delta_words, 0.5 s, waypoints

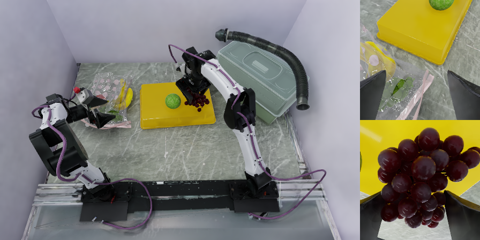R 84 837 625, -15 98 15, 77 2 64, 79. L -292 772 510, 83 19 53, 55 -2 -84, 87. Camera 942, 1 86 51, 100 -1 0

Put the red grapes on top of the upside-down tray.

R down 7 away 3 tipaway 0 open 9 L right 0 tipaway 0 open 1
